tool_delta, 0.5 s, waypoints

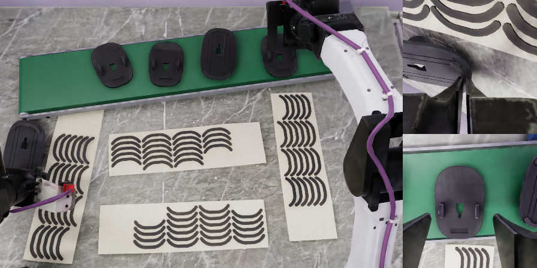R 218 755 562, -6 74 67, 99 -1 10, 79. L -372 836 256, 4 88 48, -11 48 -87, 4. Camera 863, 2 92 39, 100 -2 0

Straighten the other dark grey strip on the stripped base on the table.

R500500500500500500499 L501504506497501499496
